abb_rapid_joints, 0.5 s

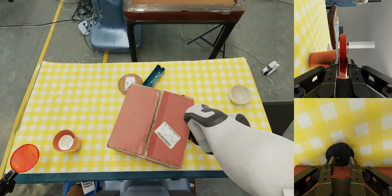R joints 38 11 -38 -154 63 156 3, 388 -267 50, 9 25 -96, -95 30 -1, 30. L joints 75 30 18 -137 -62 75 37, 205 532 154, 87 -49 0, 0 0 100, 14. Camera 228 -34 876, 40 0 -91, -1 -100 -1
T_ROB_R: MoveAbsJ [37.6,10.9,-38.5,-154.4,62.9,155.9,2.5], vmax, fine, tool0;
T_ROB_R: g_MoveTo 29.6;
T_ROB_L: MoveAbsJ [75.5,29.8,17.8,-137.2,-61.8,75.4,37.0], vmax, fine, tool0;
T_ROB_L: g_MoveTo 14.0;

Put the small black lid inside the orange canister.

T_ROB_R: MoveAbsJ [35.9,16.0,-36.3,-151.5,67.0,154.2,-0.6], vmax, fine, tool0;
T_ROB_R: g_MoveTo 26.5;
T_ROB_L: g_MoveTo 0.2;
